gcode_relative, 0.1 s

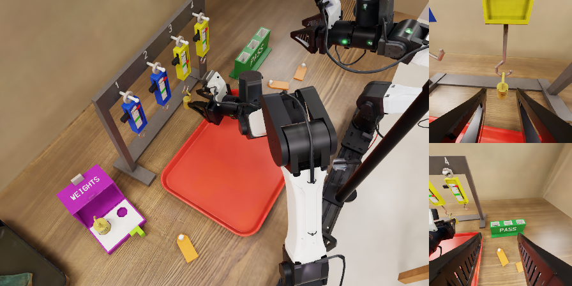R 263 -278 245, 93 -11 -35, -12 -99 1, 57. L 442 -39 97, 96 7 -26, 8 -100 3, 47. Camera 110 415 794, 26 -44 -86, -86 -51 0

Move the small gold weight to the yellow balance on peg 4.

T1 G91 G1 X0.0 Y0.0 Z0.0 A0.0 B0.0 C0.0 S57.5
T2 G91 G1 X7.8 Y1.4 Z-7.8 A0.1 B-0.1 C-0.2 S47.8
